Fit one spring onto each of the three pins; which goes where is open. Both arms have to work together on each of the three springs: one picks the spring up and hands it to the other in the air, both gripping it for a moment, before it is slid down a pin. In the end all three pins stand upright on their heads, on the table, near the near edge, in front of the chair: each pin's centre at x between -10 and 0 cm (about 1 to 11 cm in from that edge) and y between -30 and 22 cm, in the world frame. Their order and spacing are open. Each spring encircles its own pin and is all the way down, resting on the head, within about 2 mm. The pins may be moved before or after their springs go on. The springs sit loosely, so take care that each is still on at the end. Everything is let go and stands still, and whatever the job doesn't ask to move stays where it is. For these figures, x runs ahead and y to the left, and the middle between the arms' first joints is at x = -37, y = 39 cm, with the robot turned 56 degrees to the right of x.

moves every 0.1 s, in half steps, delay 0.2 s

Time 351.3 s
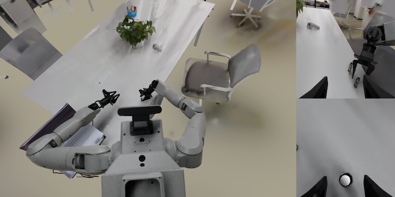C561 R478828432438573472458499591046e577760364 L433775418571512569570484431046e342736291

R515430513 L503490508500504498500
R488442501502508494500 L504492506
R457456483503514490500 L504494506498502498500
R444466472503514490500 L504492504
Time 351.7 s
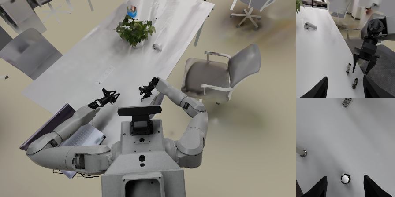C561 R479817432438573473460500591046e580757365 L434774419573512567568482429046e342736292

R432480465503512490500 L504492504500504498500
R430496467503514488500 L504492504
R427502462503514488500e464526495 L502492506498502498500
R448500470500508494500e472522494 L502494502
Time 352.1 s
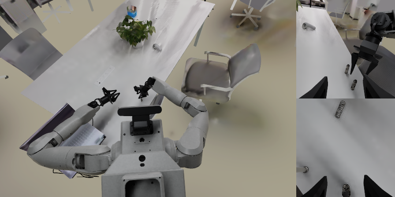C561 R470811429441579482471501596046e581757366 L434773420574512566567481428046e342736293

R446508468500508496500 L502496502500502500500
R442512470501512492500 L504496504500504500500
R431512463501514490500 L504494504
R450510470500508494500 L502494504
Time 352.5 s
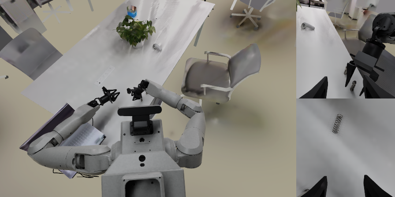C561 R459810424444581487478501598046e575760365 L434772421575512565566480428046e342736293

R441510463500506494500 L502494502500502498500
R440518469501512490500 L504496502
R432522467503516490500 L504494504500504498500
R450516468500508494500 L504494502
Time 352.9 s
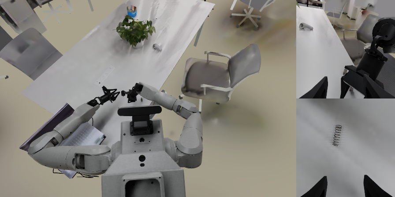C561 R448813420449586494489501599046e567763365 L435771421576511564565479427046e343737294

R454526467498506494500 L502494504
R460534477501510492500 L502494504498502498500
R461534485503512492500 L502496504
R467536480498510494500 L502494504
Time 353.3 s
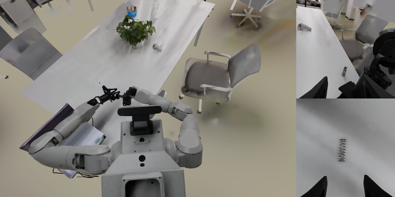C561 R439816414453588497495501600046e559767363 L435771422577511563563479426046e343737295

R471524480498506496500 L502496502
R485522489 L502496502
R496522498 L502496502500502500500
R500522500 L502494502
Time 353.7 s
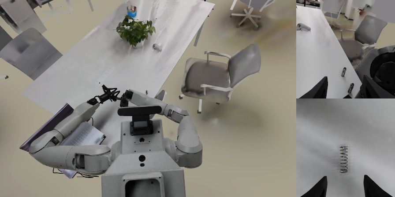C561 R433822412457590501503500600046e552770360 L435770422578511562563478425046e343737295

R500522498 L502494502500502498500
R500520498 L502496502
R500518496 L502498502
R500516496 L504494504498504498500
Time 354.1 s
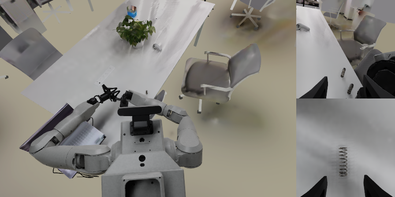C561 R433825413457590502504500600046e551771359 L435769423578511561562477425046e343737296

R498512496 L506492504
R498508496e504496504 L504492506
R496504498e504494506 L502494502
R498504496
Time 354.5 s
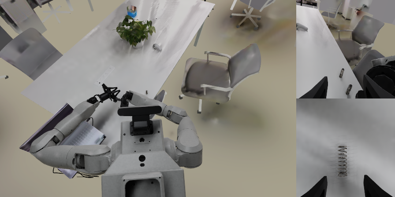C561 R434827413458591502504500600046e551772359 L436769423579510560560476424046e344738297

R500496506
R500496506
hold
hold
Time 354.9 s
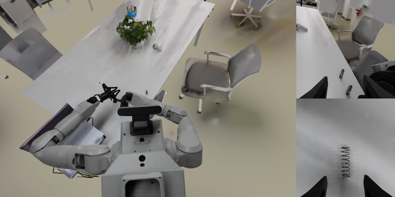C561 R433829412458591502504500600046e551772359 L436768424579510560560476424046e344738297

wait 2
R496514498500496500500
R494526496
R494530496500496500500
R492522493
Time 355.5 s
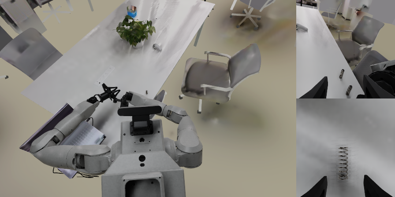C561 R433830413458591502503499600046e551771359 L436768424579510560560476424046e344738297

R494518494
R498520496
R498522494
R499522492
